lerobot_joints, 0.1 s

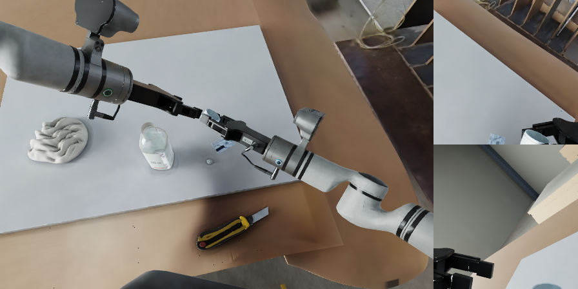R joints 44 91 -146 -71 -159 29 261, 430 80 221, 39 92 -7, 65 -33 -69, 37. L joints -43 -54 102 101 80 66 -197, 406 128 290, 37 -53 -76, -53 -80 29, 54. Camera 128 17 708, 44 8 -89, 17 -99 0
{"right_j1.pos": 44.3, "right_j2.pos": 91.2, "right_j3.pos": -145.6, "right_j4.pos": -70.9, "right_j5.pos": -159.4, "right_j6.pos": 28.6, "right_j7.pos": 261.1, "right_grip.pos": 58, "left_j1.pos": -43.0, "left_j2.pos": -54.2, "left_j3.pos": 101.9, "left_j4.pos": 101.1, "left_j5.pos": 80.2, "left_j6.pos": 66.1, "left_j7.pos": -196.9, "left_grip.pos": 87}

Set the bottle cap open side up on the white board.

{"right_j1.pos": 43.6, "right_j2.pos": 92.1, "right_j3.pos": -145.6, "right_j4.pos": -69.8, "right_j5.pos": -161.7, "right_j6.pos": 25.7, "right_j7.pos": 257.0, "right_grip.pos": 35, "left_j1.pos": -43.0, "left_j2.pos": -54.2, "left_j3.pos": 101.9, "left_j4.pos": 101.1, "left_j5.pos": 80.2, "left_j6.pos": 66.1, "left_j7.pos": -196.9, "left_grip.pos": 89}
